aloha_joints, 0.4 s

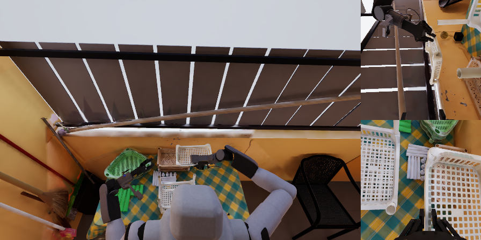R joints 74 55 -76 -111 29 39 51, 409 -52 319, 19 53 -82, 97 4 25, 13. L joints 13 25 -28 -104 28 -68 -36, 395 237 373, 62 -79 0, -1 0 -100, 62. Camera -74 72 1280, 68 -2 -73, -1 -100 2
[0.219, 0.443, -0.488, -1.815, 0.486, -1.180, -0.629, 0.88, 1.295, 0.953, -1.330, -1.944, 0.510, 0.675, 0.884, 0.19]

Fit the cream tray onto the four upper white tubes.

[0.219, 0.443, -0.488, -1.815, 0.486, -1.180, -0.629, 0.89, 1.345, 0.711, -1.224, -1.994, 0.546, 0.974, 0.863, 0.00]
